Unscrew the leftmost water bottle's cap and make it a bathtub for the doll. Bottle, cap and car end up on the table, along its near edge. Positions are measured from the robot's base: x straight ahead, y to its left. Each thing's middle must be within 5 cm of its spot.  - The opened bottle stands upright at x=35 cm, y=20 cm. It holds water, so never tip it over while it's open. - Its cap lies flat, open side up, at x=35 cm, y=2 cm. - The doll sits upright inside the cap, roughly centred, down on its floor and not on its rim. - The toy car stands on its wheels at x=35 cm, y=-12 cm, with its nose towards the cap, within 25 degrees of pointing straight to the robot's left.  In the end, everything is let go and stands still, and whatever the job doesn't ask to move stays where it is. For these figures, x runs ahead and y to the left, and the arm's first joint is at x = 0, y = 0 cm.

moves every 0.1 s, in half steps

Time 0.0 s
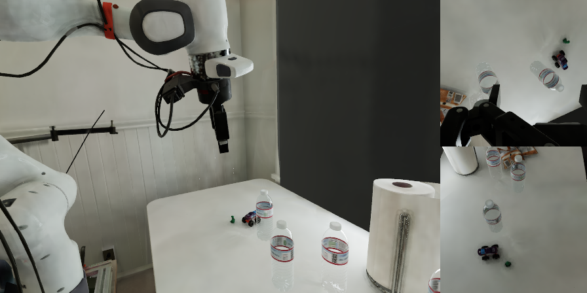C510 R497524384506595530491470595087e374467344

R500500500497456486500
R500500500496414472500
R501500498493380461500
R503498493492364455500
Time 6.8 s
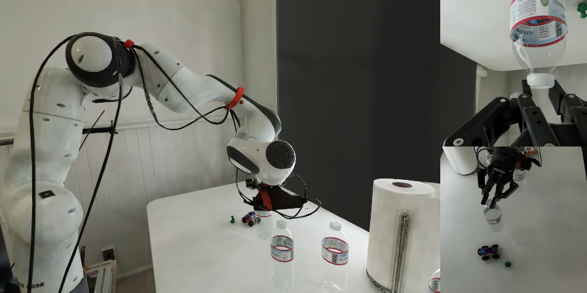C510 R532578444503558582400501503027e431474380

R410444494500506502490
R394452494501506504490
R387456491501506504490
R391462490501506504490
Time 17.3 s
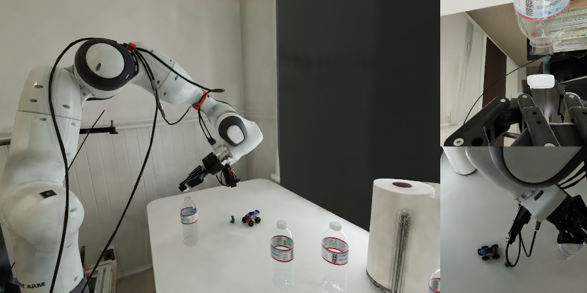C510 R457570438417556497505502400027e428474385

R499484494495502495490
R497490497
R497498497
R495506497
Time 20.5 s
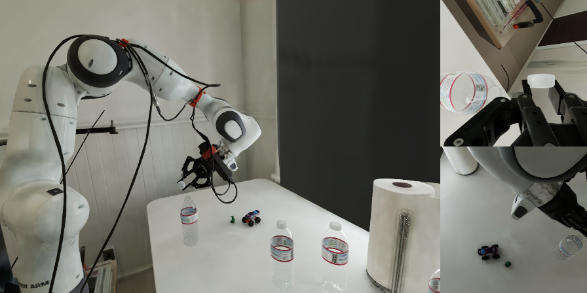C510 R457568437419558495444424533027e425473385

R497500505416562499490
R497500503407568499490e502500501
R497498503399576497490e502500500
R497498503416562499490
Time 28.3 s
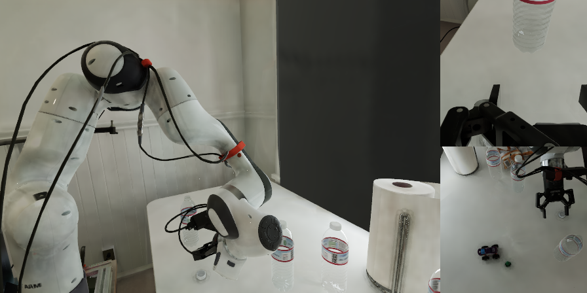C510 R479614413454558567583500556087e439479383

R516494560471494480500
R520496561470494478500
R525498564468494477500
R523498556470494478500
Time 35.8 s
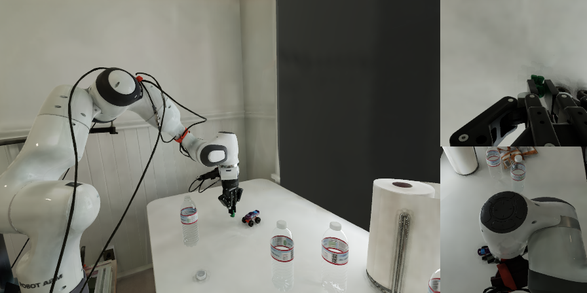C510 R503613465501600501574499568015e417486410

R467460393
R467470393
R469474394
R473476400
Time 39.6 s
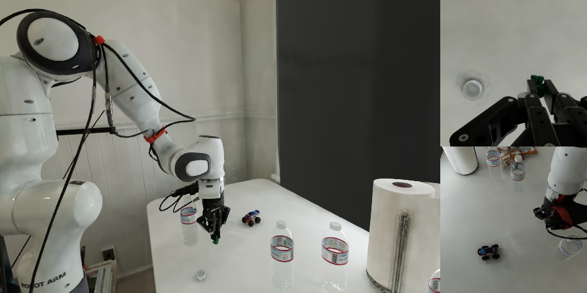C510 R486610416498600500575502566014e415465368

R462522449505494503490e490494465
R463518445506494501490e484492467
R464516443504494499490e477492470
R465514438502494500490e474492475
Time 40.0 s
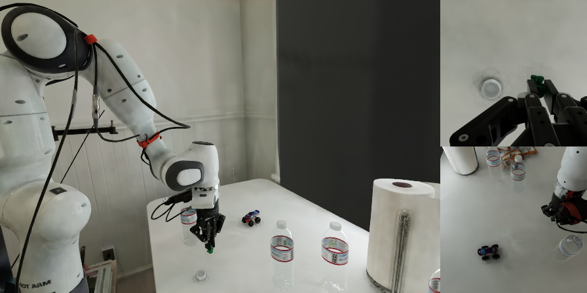C510 R481613409498600501575501566014e414465364

R467514438e471492480
R468514440500494498490e470494486
R470514443500494498490e471494490
R472514449498494499490e474496496
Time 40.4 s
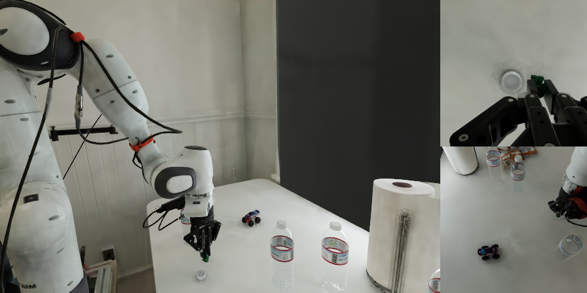C510 R477615402499600501575500566014e411464362

R476512456498494499490e479496497
R481510470e485498499
R485506479e490498500
R489506486
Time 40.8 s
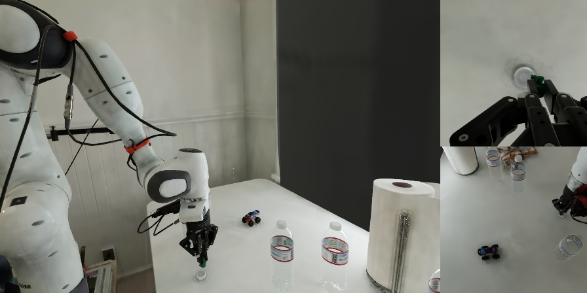C510 R476616398501600500575499566014e408464362

R491506490
R492506492
R492506492
R494506493
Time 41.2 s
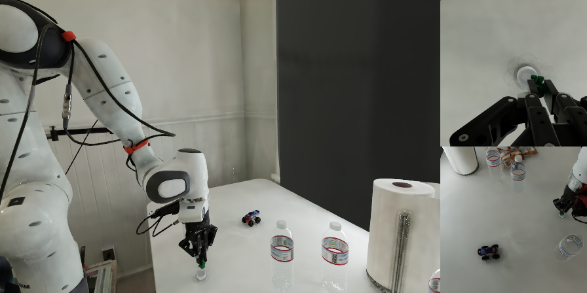C510 R475616397501600500574500567014e408463362

R495504497
hold
hold
hold
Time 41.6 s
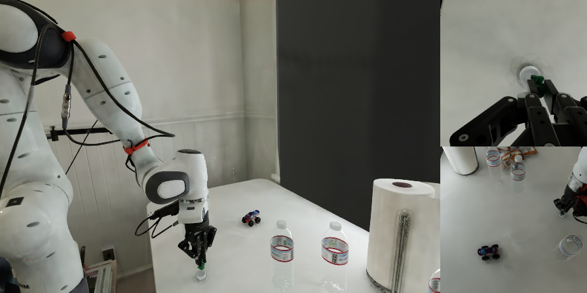C510 R475616397500600500573500568014e408463362

hold
hold
hold
R497504497
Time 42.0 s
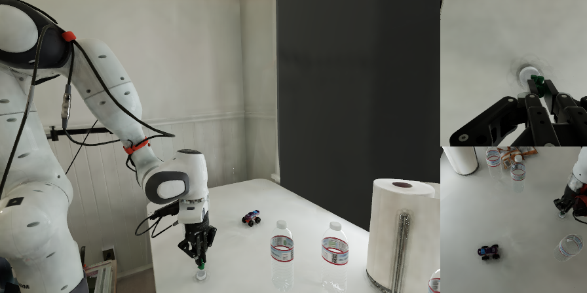C510 R475616397500600500573500568014e408463362

R494506493
R494508491
R496510491
R499510494
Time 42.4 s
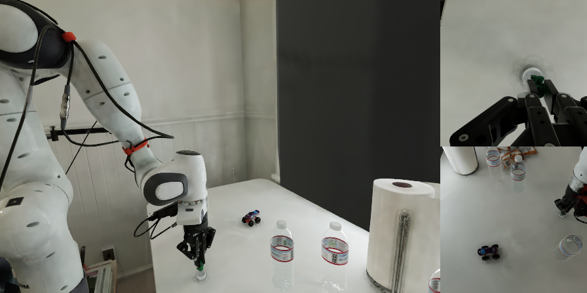C510 R474617396500600500573500568014e408463362

R501512496
R501514498
R501514498
R501512498
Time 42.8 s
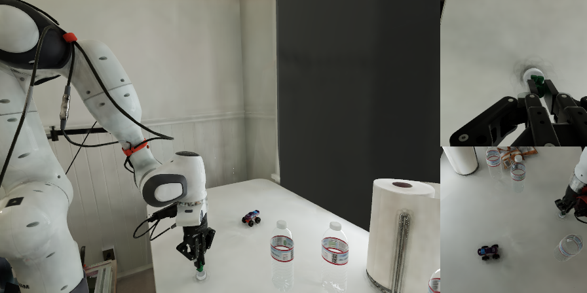C510 R473618396500600501573499568014e408464362

R501510498
R503510497
R503508497
R503506497
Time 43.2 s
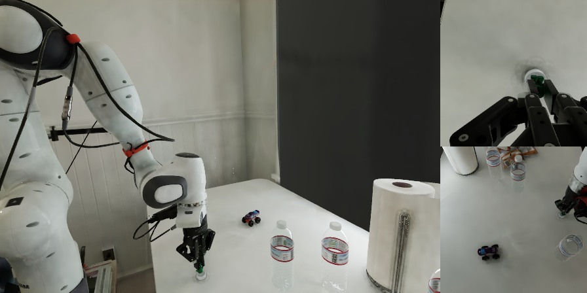C510 R473619396500600500573500568014e409464362

R504502499
R504500499
R506498501
R504498501
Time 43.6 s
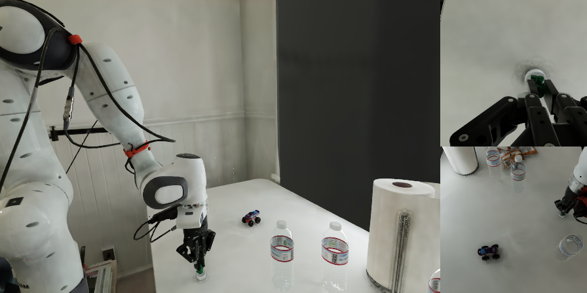C510 R474619396500600500573500568014e410464363

hold
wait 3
R500504500
R500510500
R500510500
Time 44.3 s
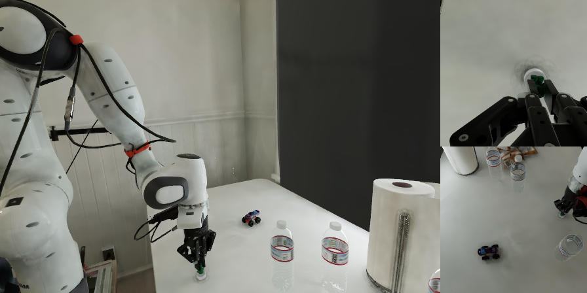C510 R474619395500600500574500568014e411464363

R500508500
R502504501
hold
hold
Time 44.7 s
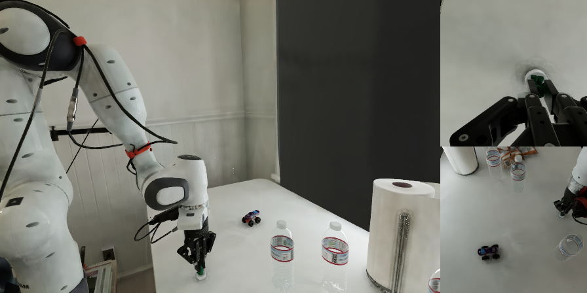C510 R474620395499600500574500568014e412464363

hold
hold
R500504500
R498508500
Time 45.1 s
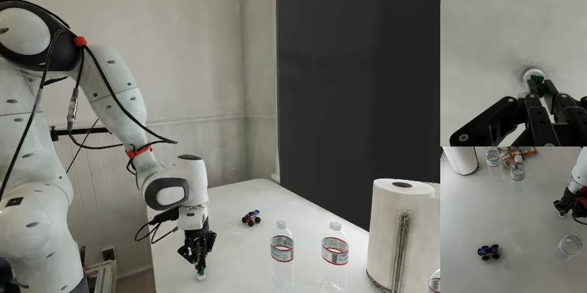C510 R474620396500600500573500568014e412464364

R498510500
R498512499
R498508499
R498506499
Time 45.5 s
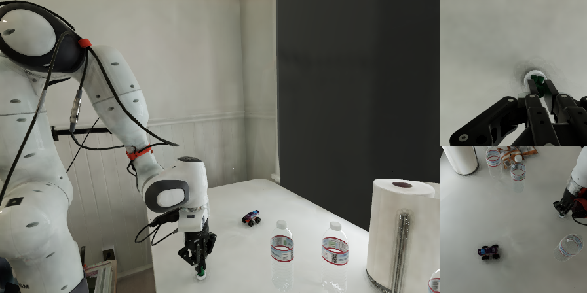C510 R474622395500600500573500568014e413465364

hold
hold
hold
hold
R498498500500502500540
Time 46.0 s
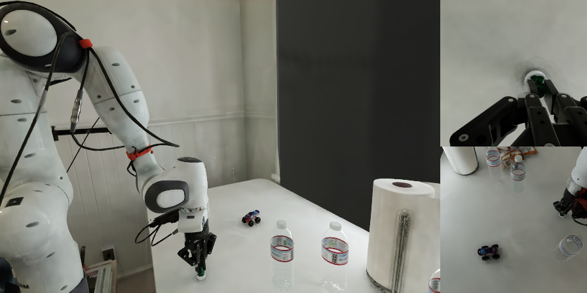C510 R474622395500600500573500568015e414465364

R498498500500502500540
R498498500500502500540
R498498500500502500540
R498498500500502500540
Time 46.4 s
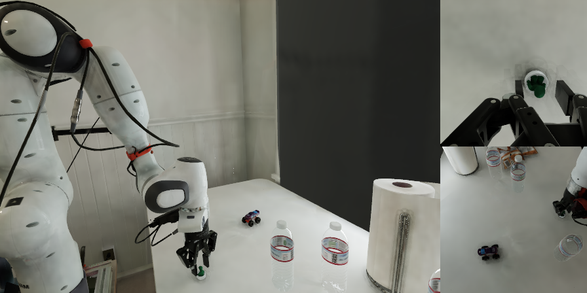C510 R474622395500600500573500568046e414465364

R498498500500502500540
R498498500500502500537
R498498500500502500528
R498498500500502500519
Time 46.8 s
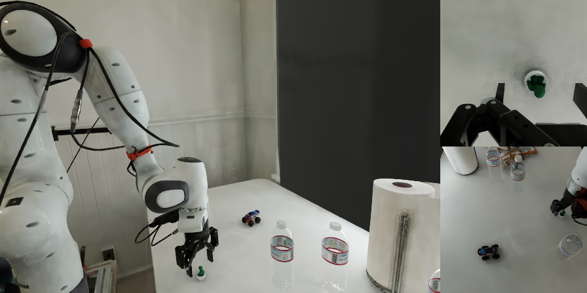C510 R474622395500600500573500568082e414465364

R498498500500500500510
hold
hold
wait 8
R498486499
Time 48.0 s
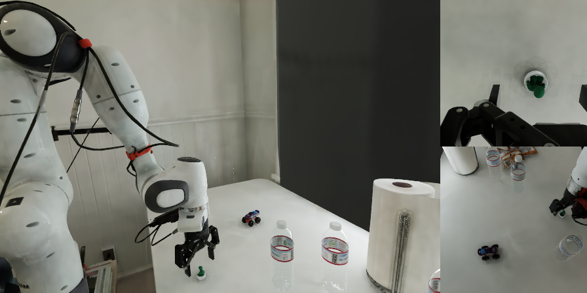C510 R474622396500600500573500568088e413465364

R498472500
R507448511498494500500
R515426521498488500500
R531430546500474500500
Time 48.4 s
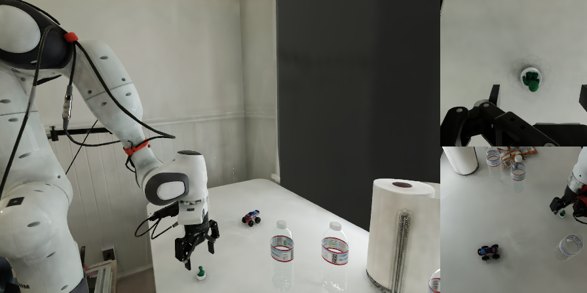C510 R475616397500600500572500570088e408464362

R547444563500462500500
R542466558500464502500
R547486563499460504500
R551500570497456505500
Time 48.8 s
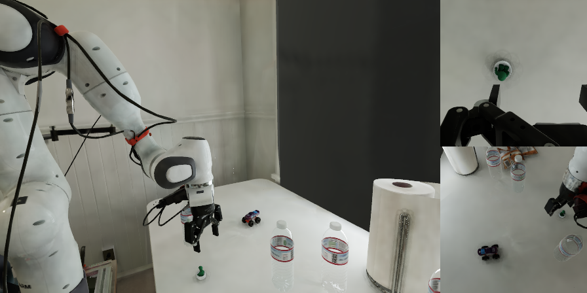C510 R480608405503600501559498581087e405463361

R547508563497462507500
R553514570497460507500
R556516575497456507500
R550516566497462507500
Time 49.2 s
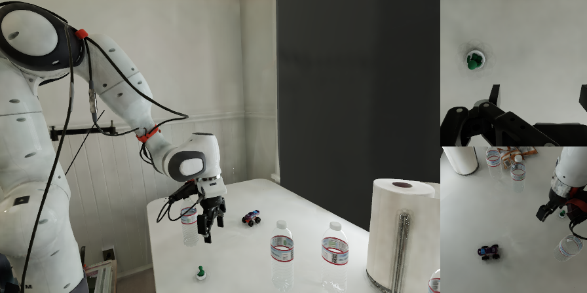C510 R487607414503600501543498590087e411464365

R554516574497460507500
R557516579497456507500
R549516569497462507500
R554516574497460507500
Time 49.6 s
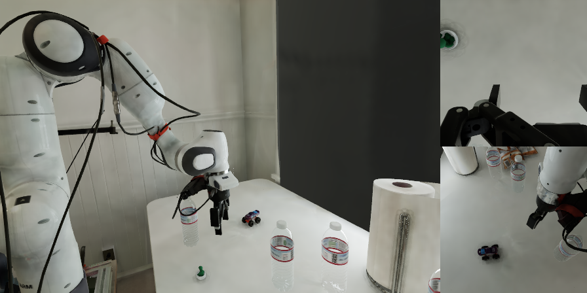C510 R493606424502600501526499596087e418466370

R557516579497456507500
R551516568497462505500
R554516574497460505500
R557518577497456505500
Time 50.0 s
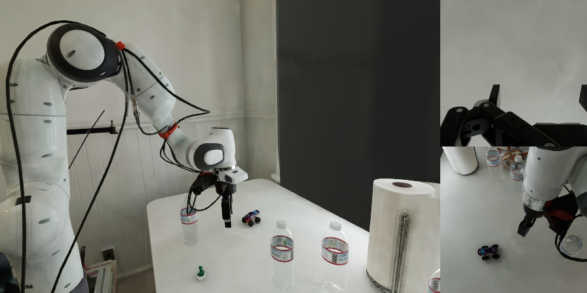C510 R500605433502600501509499600087e423469375

R549518569497460505500
R554518576497458505500
R557518579497454505500
R551518570497460507500
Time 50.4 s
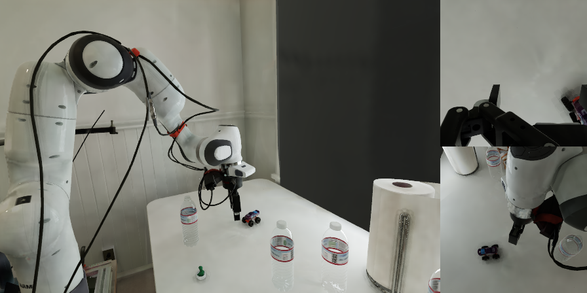C510 R506604442502600501490500599087e429472379

R554518576497458507500
R559520579497456507500
R551520570499462504500
R556522575499460504500
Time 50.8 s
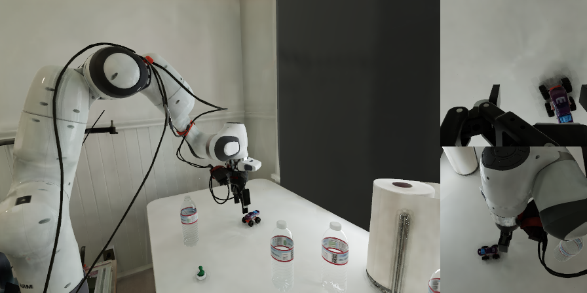C510 R513603451502600500472500596087e435477383

R558524581499456504500
R551524570499460506500
R552538572499460506500
R551550568499462506500
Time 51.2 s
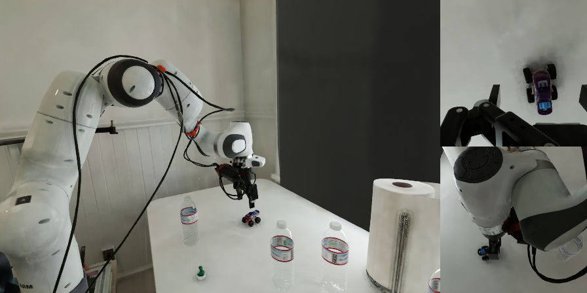C510 R519604460502600500455501589087e440482388

R550556564499464506500
R539564553499472506500
R530564540499480506500
R521562528499486504500
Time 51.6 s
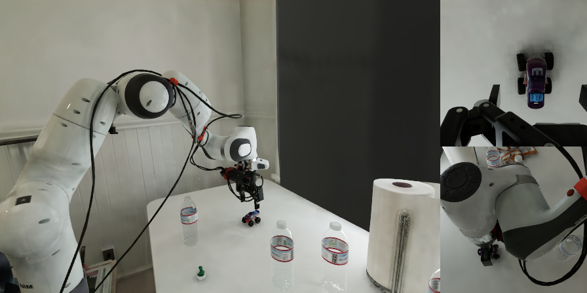C510 R523610465502600500446501584087e446489392

R516556523499488504500
R513548520501490504500
R511538520501492504500
R508536519503492503500
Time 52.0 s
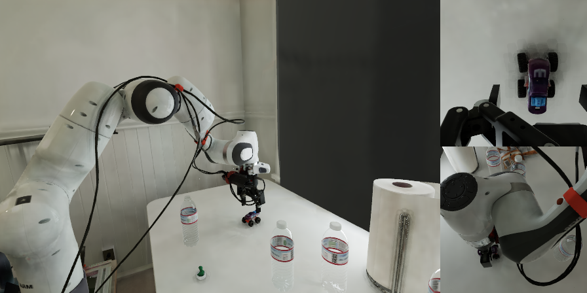C510 R524614466501600499444502583087e448492393

R508536517503494503500
R506540515503494503500
R508542515503494503500
R508538517502494501500
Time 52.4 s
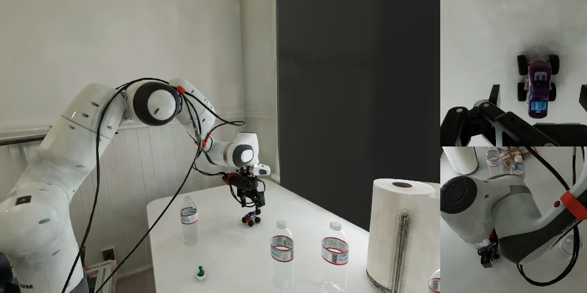C510 R524616466500600498444502583087e449493394

R510532516502494501500
R510526518504494501500
R510524518504494501500
R508524519504494501500
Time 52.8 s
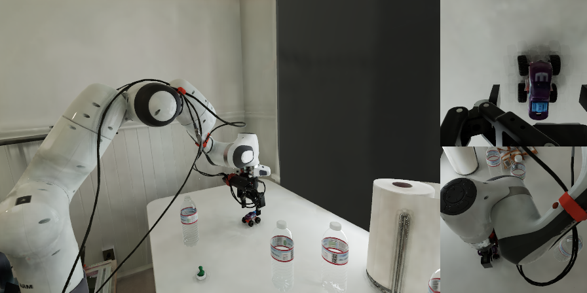C510 R524616466500600498444502583087e449494394

R508524517504494501500
R508522515504496501500
R507518511
R505510505
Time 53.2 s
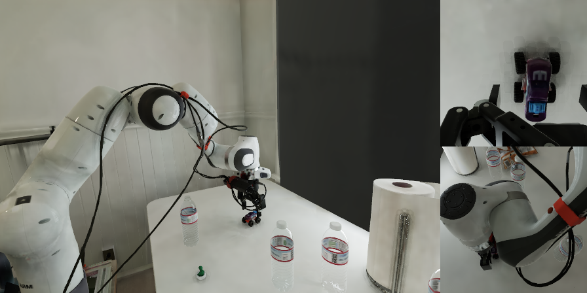C510 R525620468500600500442500581087e450496395

hold
R500496500
R498494499
R496494499
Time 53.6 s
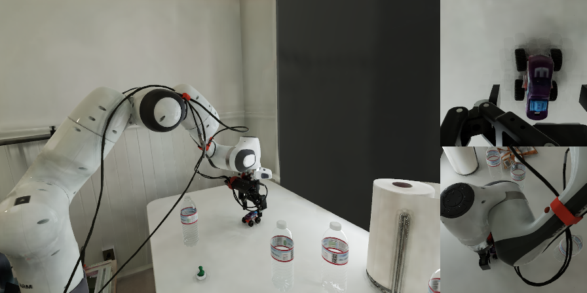C510 R526620469500600500442500581087e451497395

R495496497
R495496497
R495496497
R495496497
R495496497
R495496497
R495496497
R495496495
R495498495
R495498495
R495500497
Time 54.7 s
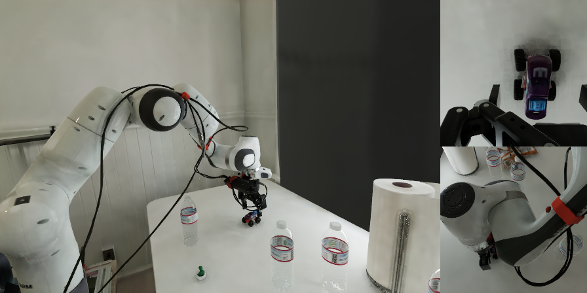C510 R525619468500600500442500581087e451496395

hold
hold
hold
hold
hold
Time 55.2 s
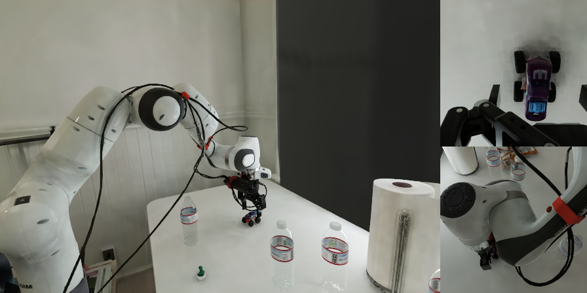C510 R525619468500600500442500581087e451496394

R502504500500502500460
R502508500500504500460
R502508500500504500460
R504506501500504500460
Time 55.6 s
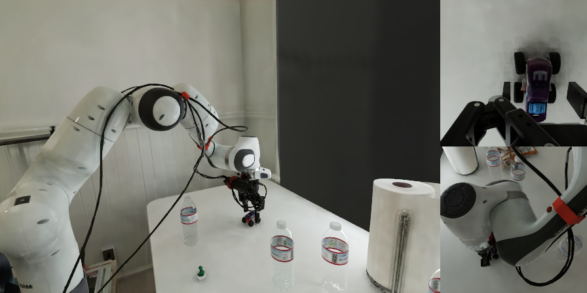C510 R525620468500600500442500581061e451496394

R504506501500504500460
R504504501500504500460
R504506501500504500460
R504504501500504500462
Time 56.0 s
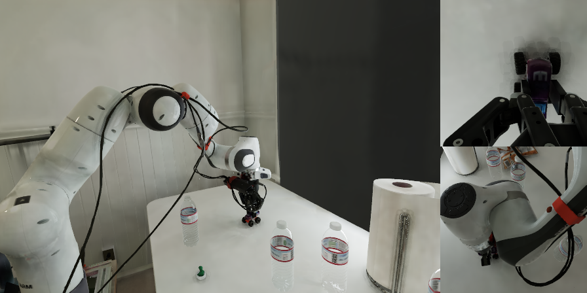C510 R525620468500600500442500582026e451496394

R504504501500502500472
R504504501500502500476
R505504503500500500476
R505504503500500500476
R505504503
R505504503
R503504503
R503504503
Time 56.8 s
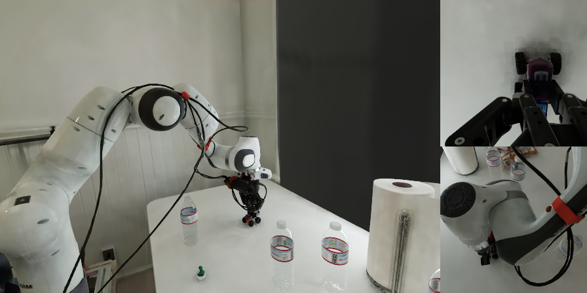C510 R525620468500600500443500582024e451496394

R501504504
R501504504
R498484500
R498464499
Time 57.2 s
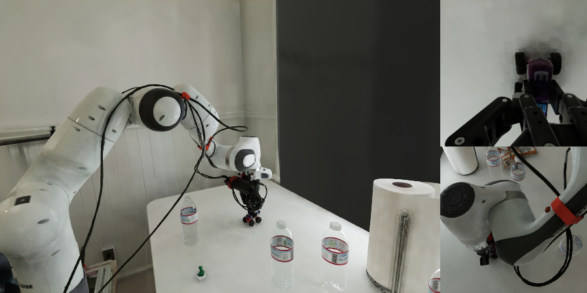C510 R526620468500600500443500582024e451496394

R487444472500512500490
R478426448498524500490
R467432417498536500490
R453444396498542500490
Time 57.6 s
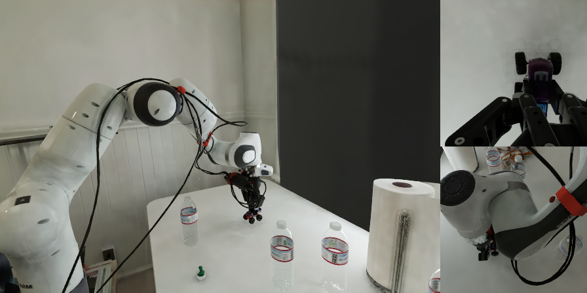C510 R526614464500600500453500588024e449492392

R451460403498536500490
R448472401500538500490
R448478401501540498490
R453480414503536497490
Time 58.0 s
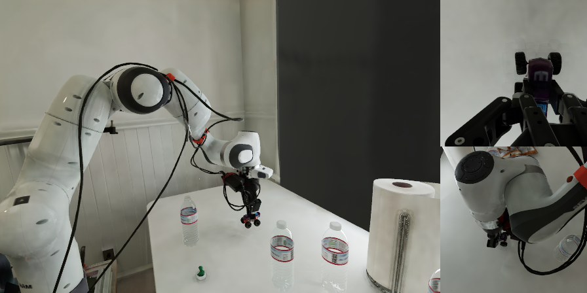C510 R521613451499600499471501596024e444485387

R453480410503536497490
R452478406503540497490
R454478418503534497490
R453478412501536496490
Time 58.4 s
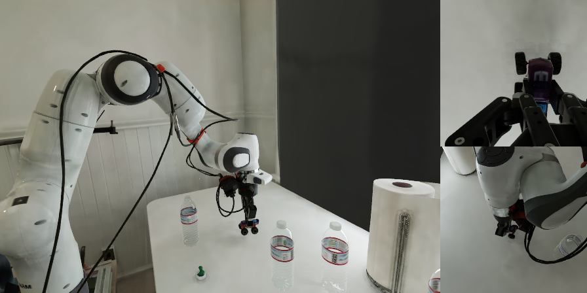C510 R518613440498600499488501599024e440480383

R450478409501540496490
R452478419503534495490
R452478415503536497490
R450478409503540497490
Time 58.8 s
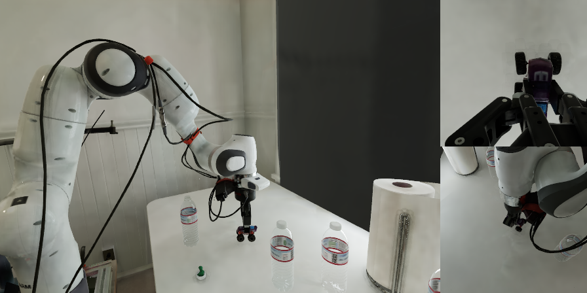C510 R514612429498600499507501600024e435476379

R455478420503536495490
R453480414503536495490
R451480411503540495490
R453482423503534495490
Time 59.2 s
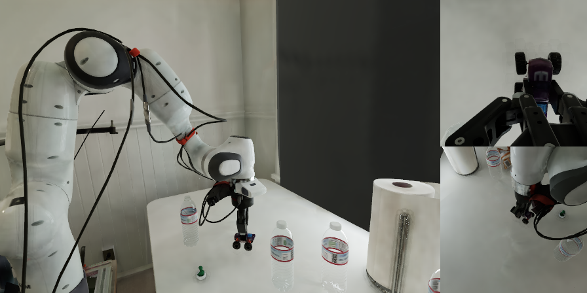C510 R510612417498600499525502597024e431472374

R452480417503536495490
R449480413503540495490
R454482424503534497490
R452482419501536496490
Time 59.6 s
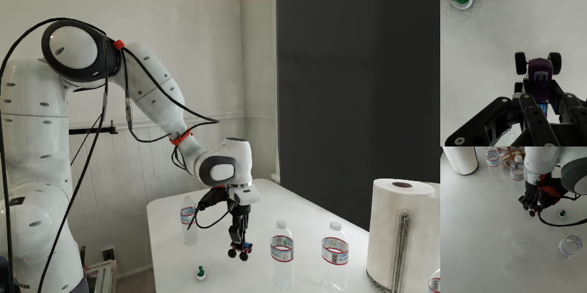C510 R506612406498600499542502591024e426469370

R452482415501540496490
R454484426503534495490
R453484421503536495490
R452484415503538495490
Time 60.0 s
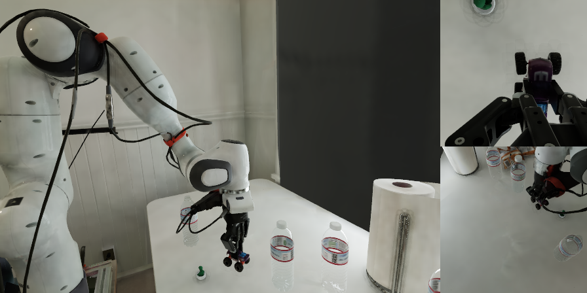C510 R502611395498600499558502581024e422467366

R454484426501534496490
R453484423501536496490
R452484419501538494490
R457486428501532494490
